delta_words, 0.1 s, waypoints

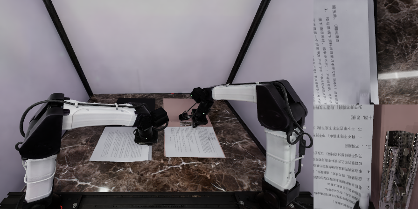R 221 549 452, -17 99 -1, 1 1 100, 8. L -50 529 327, 1 98 20, 100 0 -5, 8. Camera 582, -1 64 76, 100 1 0

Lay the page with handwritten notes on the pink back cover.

R up 3 away 1 tipaway 0 close 8 L right 4 down 16 away 3 tipaway 3 ccw 2 tipleft 1 close 8
